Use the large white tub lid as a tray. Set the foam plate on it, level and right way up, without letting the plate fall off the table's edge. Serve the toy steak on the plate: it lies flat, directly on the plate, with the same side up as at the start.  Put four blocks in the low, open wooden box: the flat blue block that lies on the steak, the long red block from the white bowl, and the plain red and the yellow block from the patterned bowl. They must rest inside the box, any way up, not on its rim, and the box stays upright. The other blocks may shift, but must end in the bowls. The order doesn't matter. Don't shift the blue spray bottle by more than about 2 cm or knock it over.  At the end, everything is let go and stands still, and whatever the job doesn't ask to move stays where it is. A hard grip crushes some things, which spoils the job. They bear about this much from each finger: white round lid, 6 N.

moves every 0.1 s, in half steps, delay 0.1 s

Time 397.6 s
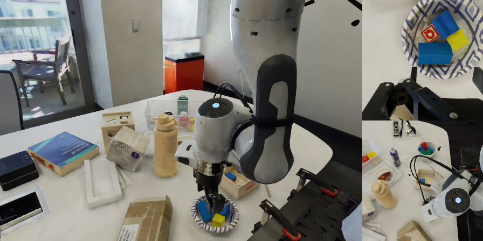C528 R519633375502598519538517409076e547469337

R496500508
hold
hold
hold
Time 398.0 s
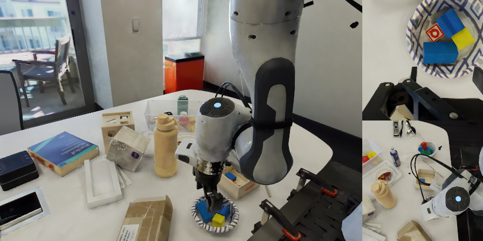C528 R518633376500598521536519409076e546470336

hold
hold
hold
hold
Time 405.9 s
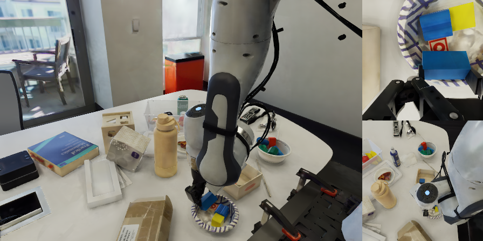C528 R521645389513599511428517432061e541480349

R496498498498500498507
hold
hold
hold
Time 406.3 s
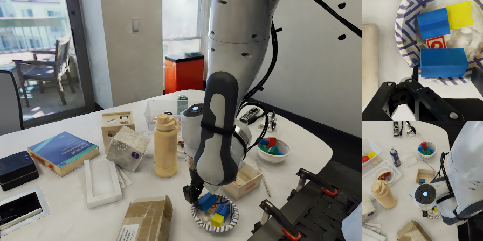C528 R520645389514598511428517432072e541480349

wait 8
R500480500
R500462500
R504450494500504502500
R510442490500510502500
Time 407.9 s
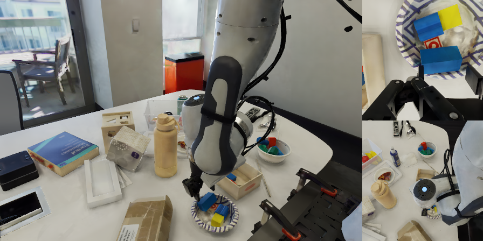C528 R520639388513599507419515444054e545474348

R530476456494596510495
R532476454494602512500
R532474456494602512500
R532472460496600512500
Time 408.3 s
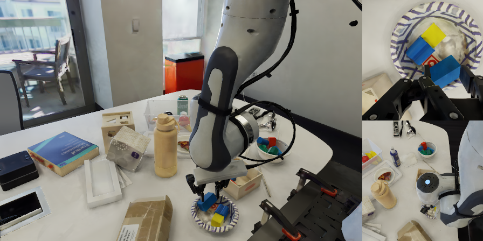C528 R524637382511599498401510488044e549471350

R528472466498590510500
R526474472500582508500
R522478478500568508500
R520480482502558506500
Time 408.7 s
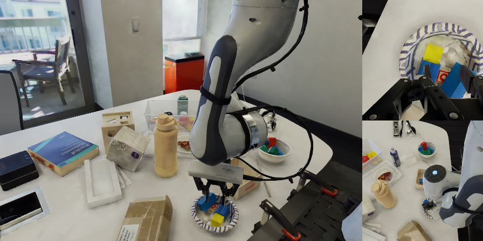C528 R527635376504600491406507532044e553468353

R518482488502544504500
R516484494504532504500
R512486498504520502500
R510488502504512502500
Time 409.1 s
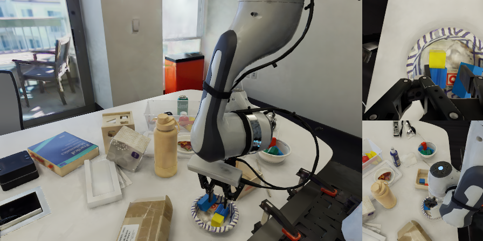C528 R528634374500599490415505552044e556466355

R510490504506506500500
R510490504506504500500
R510492504506504500500
R508492502
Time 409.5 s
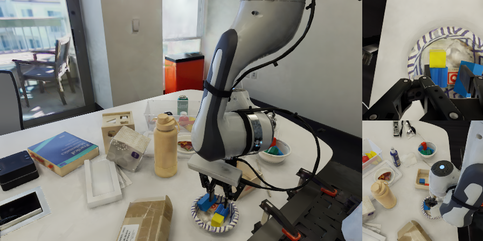C528 R529634374499600490416505555044e557466356

R504494500
R502496500
hold
hold
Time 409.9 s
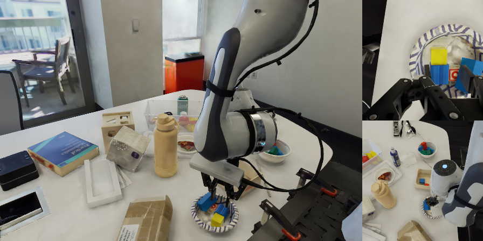C528 R530633374499600492417504556044e557465355

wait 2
R498508500500498500500
R496512500498498502500
R496522500
R498534502496496504500
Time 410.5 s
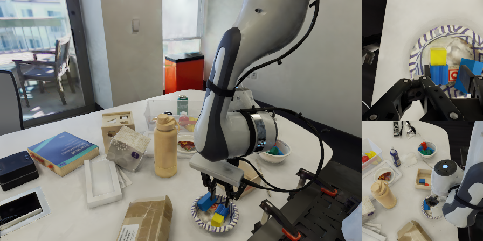C528 R529633374499600492417503556044e558465356

R500544504496494506500
R502552506494494506500
R500552508494494506500
R496550508494494506500
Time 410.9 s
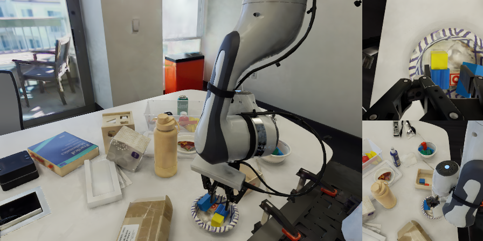C528 R530635373496600491417502555044e559468361

R490556506496494504500
R488564502496494504500
R488562500498494502500
R490560500498494502500
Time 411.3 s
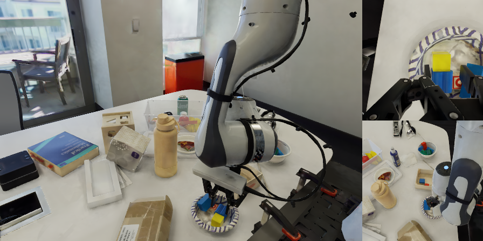C528 R530640373495599490417501555044e559472368

R490548502498494502500
R490538504496494502500
R490528506496494502500
R490522508498494502500
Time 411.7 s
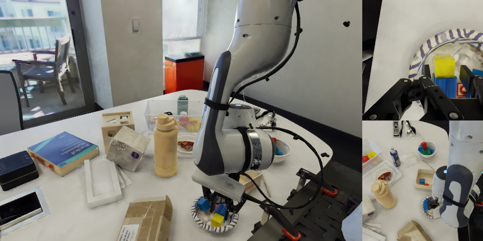C528 R530644372495599490417502555044e557477372

R492520508498494502500
R494520506498494502500
R496526506
R496530502
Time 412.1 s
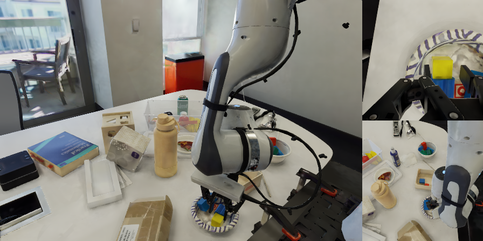C528 R529645373495599490416501554044e556478373

R496530500
R496528498
R496518498
R496510498
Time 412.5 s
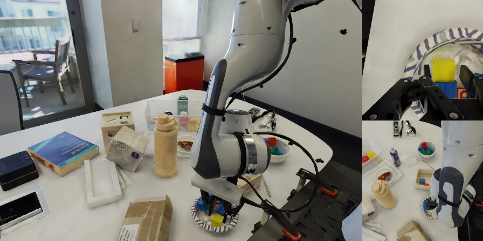C528 R529649373495599489415502553044e556482376

R496504498
R498500498
R498498498500500502460
R500498498500500502460
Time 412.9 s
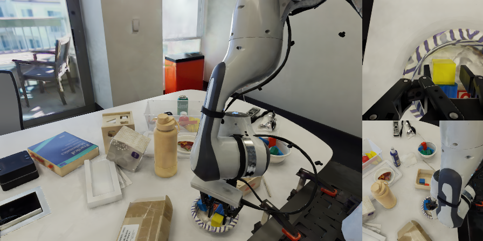C528 R529650373495599489415501553043e555483377

R502500498500500500460
R504500498500500500469
R506500498500500498472
R506500498500500498472
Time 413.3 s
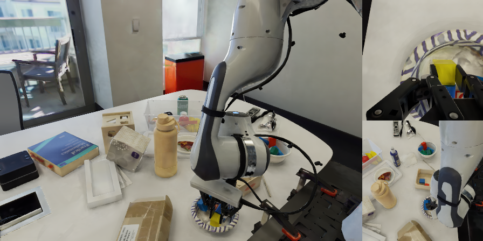C528 R528650373494599489415501553028e556484377

R506500498500500498472
R506500498
R506500498
R504500498
R504500498
R504500498
R504500498
R504500498
R504500498
R504500498
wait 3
R504478496
R506456494
R504418494
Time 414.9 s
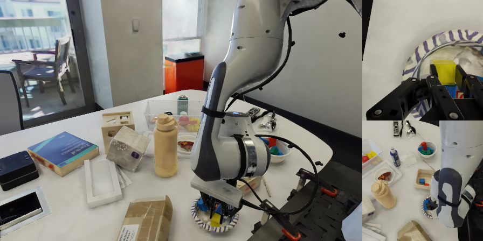C528 R529650373494599489415501553028e556482376

R498384498
R496360508
R498348512
R512366532502512502490
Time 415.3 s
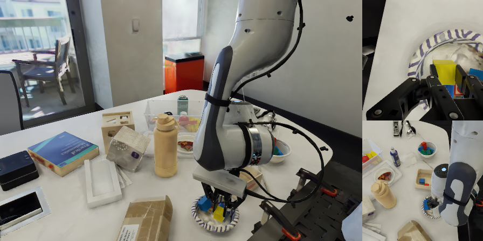C528 R530640373496599489414503551028e558473368

R528388548504518502490
R551422584504526498490
R569450615504530496490
R581468641506534496490
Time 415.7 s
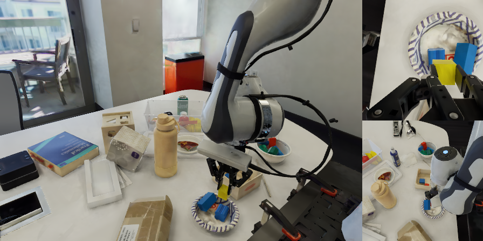C528 R535626382496600492418501557028e566460356

R583476653506536496490
R573480649506534496490
R561482645506534498490
R549488630506532498490
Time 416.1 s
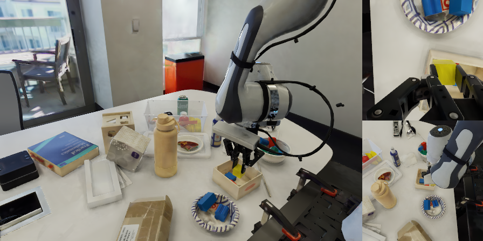C528 R549623404499600497428501570028e570459359

R543496616504530498490
R531516594502522498490
R523530578500516498490
R512552554498510498490
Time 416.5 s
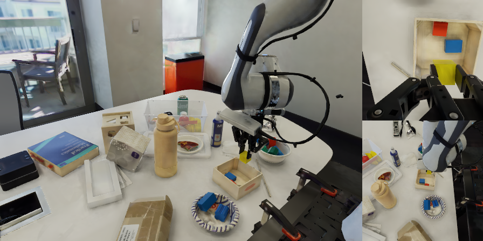C528 R557621419500600501438499578028e571460363

R502566536498506500490
R494572522
R488574518
R488572518
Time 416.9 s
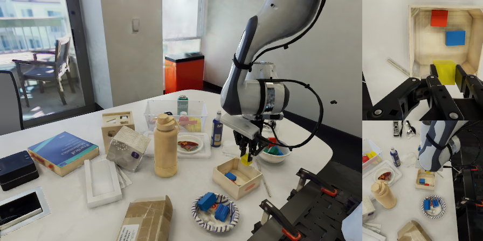C528 R560628422501600499440501580028e569466369

R490568520
R494566522
R498564524
R500560524
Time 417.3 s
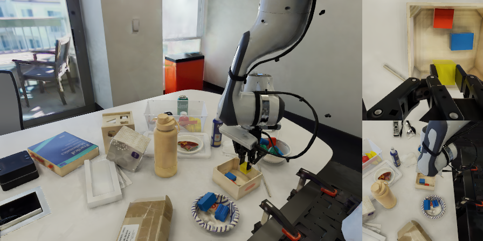C528 R560637422502600499440502580028e567472376

R500556524
R496548520
R492544516
R488530514
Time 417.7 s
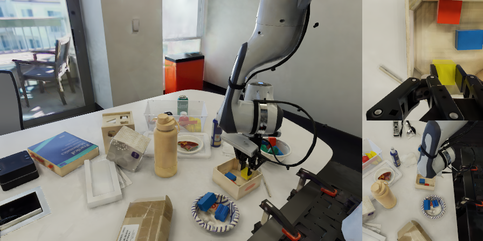C528 R562644423502600499440502580028e567478382

R486520514
R486510516502502504514
R484506516502502504514
R486504516502502504514
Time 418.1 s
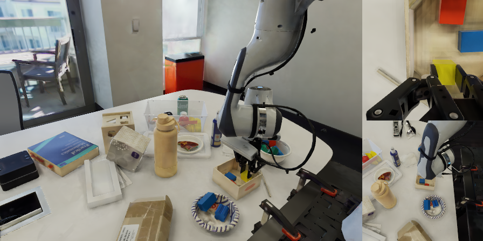C528 R562647423502600499440502580032e567481384

R486504514502502504508
R488504510
R492504506
R498504504
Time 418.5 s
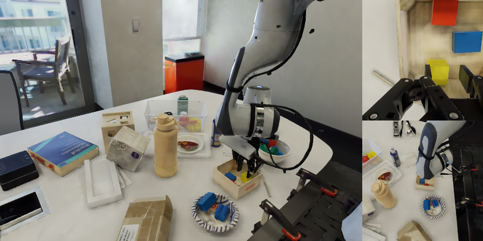C528 R561647424501600500440501580042e567481384

R502502502
hold
hold
hold
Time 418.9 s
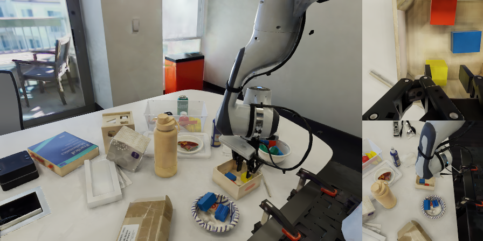C528 R561648425500600500441500580043e568481385

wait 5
R500476496
R498454492
R496420486
R496388480
R498368478
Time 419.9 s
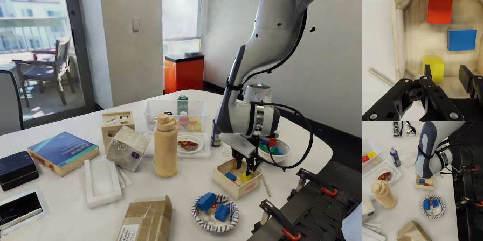C528 R560644426500600501440499580043e568479383

R500360478
R512378492494500502500
R526400504492496502500
R554432538482480506500
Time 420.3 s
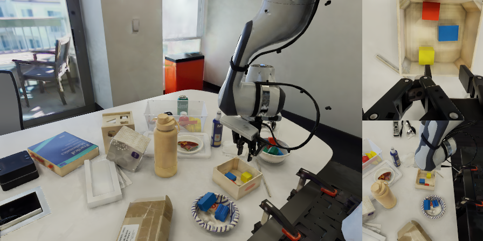C528 R560628427500600502438498579043e569467372

R577456569474464506500
R599474607468450510500
R613484639468444512500
R621494659466440512500
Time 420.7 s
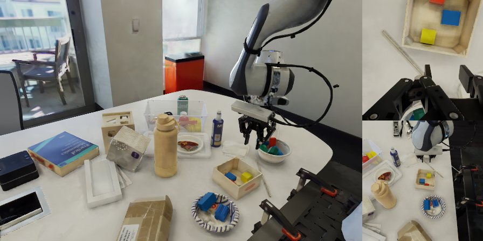C528 R569621437496600491426503567043e577464374

R623506665466438510500
R615518661464432508500
R607526653462428506500
R593532637468440504500
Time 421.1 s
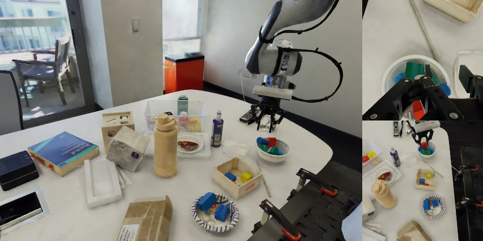C528 R587618459492596475409503540043e586474387

R583536625476456500500
R573538607484474496500
R569536593488484494500
R555528568492490494500
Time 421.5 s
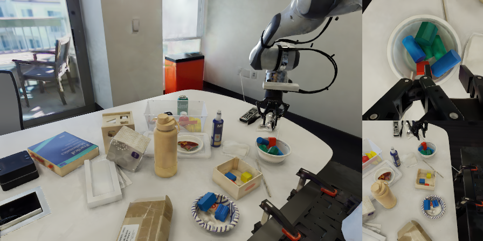C528 R598621476495593465402502521043e592491400

R546522552494494492500
R534514530494496492500
R522506516494496492500
R516500506494496492500
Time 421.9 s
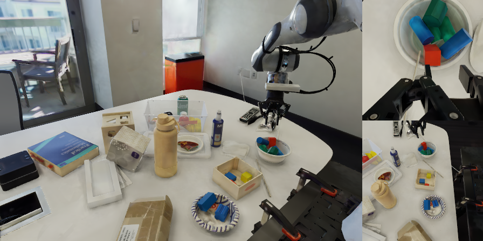C528 R603625484495593464402502519043e595501405

R514498502494498492500
R516496498494498492500
R518496496494498492500
R514498498496500494500
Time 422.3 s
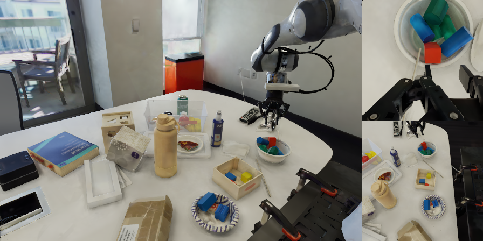C528 R603625484497593463401503517043e595503405

R510500500498502494500
R504500500
hold
hold
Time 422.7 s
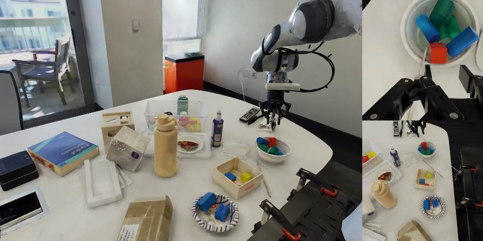C528 R605625484499592462402506516043e595504405

hold
hold
hold
hold
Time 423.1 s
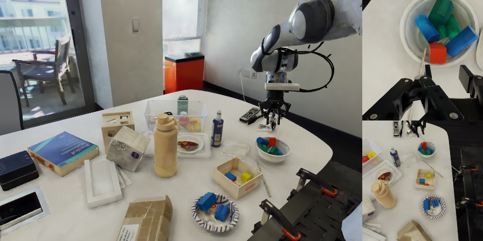C528 R605625484499592462402506517043e595504406

R500508498494498502494
R500516496488498502494
R500528496482498504495
R502542500478498506500
R504546502478498506500
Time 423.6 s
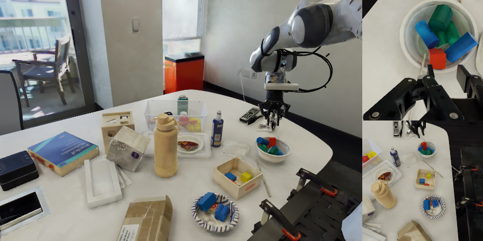C528 R604625482499589455402507516036e596509407

R504548506478498506500
R504552504486500504500
R500554502494500502500
R498550496
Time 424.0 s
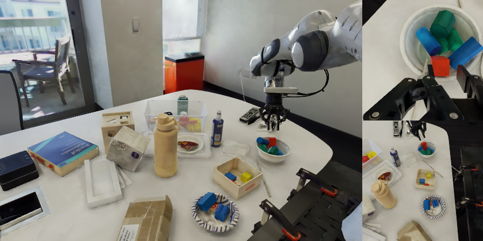C528 R605631480497584446401506516036e601523409

R494538492
R492522498
R494512504
R494506506
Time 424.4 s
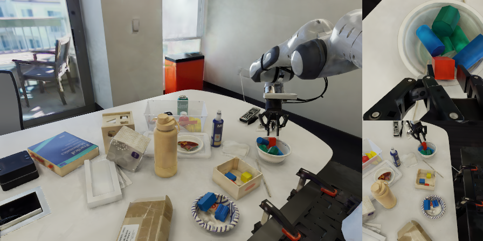C528 R605636479497583444401506516036e602528409

R494506506
R494506506
R494506506
R496506502
R496504500
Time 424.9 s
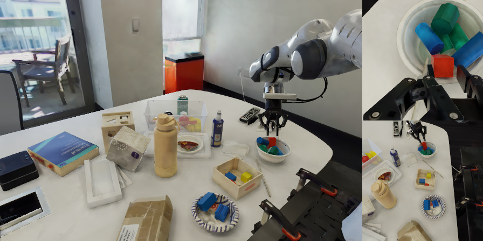C528 R605637480497584445401506516036e601528409

R498502496
R498500496
R498498498
R500494498
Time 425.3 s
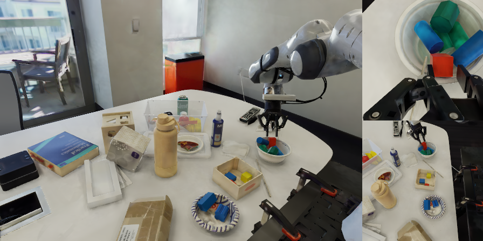C528 R604638479497584446401506515036e601528409

R500494500
R500494500
R500494500
R500496498
R500496498
hold
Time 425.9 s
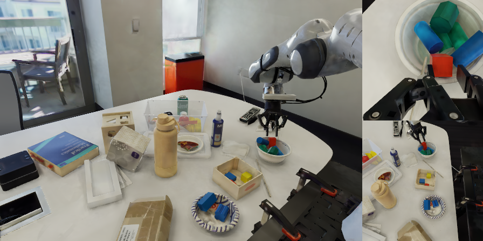C528 R604637480497584446401506516036e601528409

hold
hold
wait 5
R502504498
R502508496
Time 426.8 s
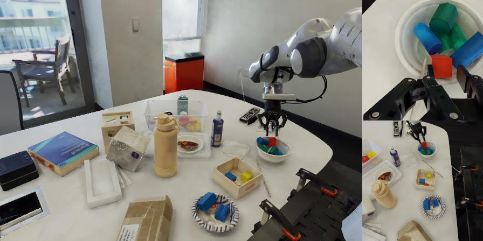C528 R604637479496584446401506516036e601527409

R502512494
R500512494
R500512494
R500512494
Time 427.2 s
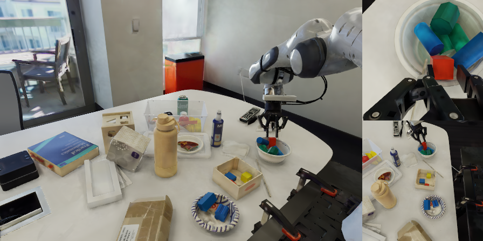C528 R604638478496584445401506516036e601527409

R500508496
R500504498
hold
R500500500
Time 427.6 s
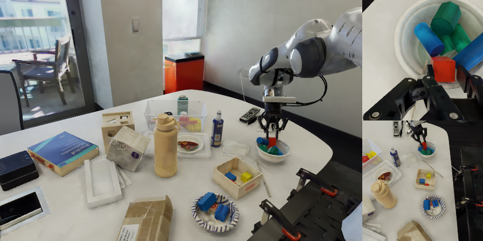C528 R604640478496584445401506516036e600527409

R500500500500498500464
R500500500500498500464
R500500500500500500467
R500500500500500500472
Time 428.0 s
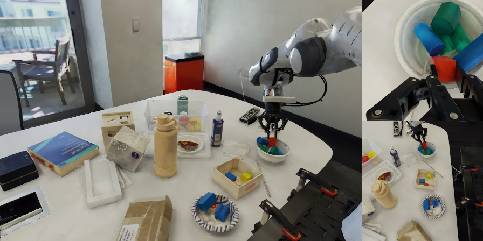C528 R604639478497584445401506515029e600526409

R500500500500500500472
R500500500500500500472
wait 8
R500484500
R500470502
R500454502
R500446502
R500438496
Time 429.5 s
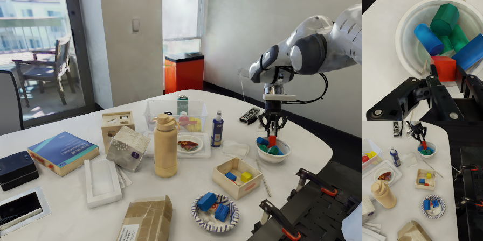C528 R604636479496584446401506515029e600524409

R500432492
R500414484
R500396478
R490398462
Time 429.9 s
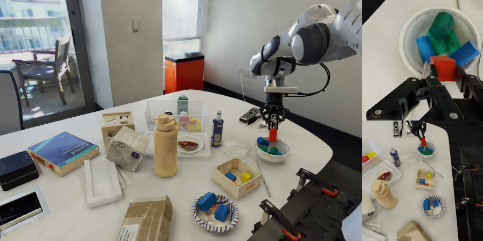C528 R604627480496585447401505516029e599516408

R480406448496496500490
R459432422502480502490
R443458404510466504490
R419478371516452504490
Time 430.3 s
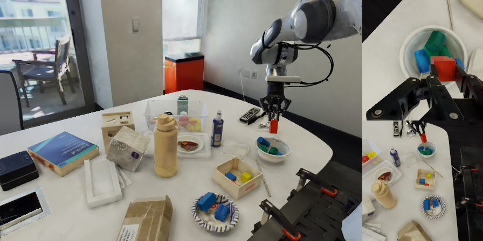C528 R600615476496585448401503512029e595501404

R403486343520446504490
R394490317520442504490
R396498285516442506490
R404512261512440506490
